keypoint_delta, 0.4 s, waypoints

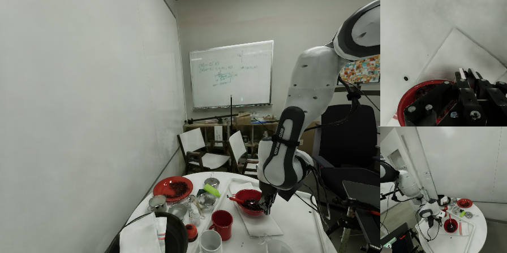R 297 546 560, -1 100 1, -80 0 -60, 7. Camera 632, -2 24 97, 100 8 0

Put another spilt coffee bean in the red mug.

R326466483496500491507500501
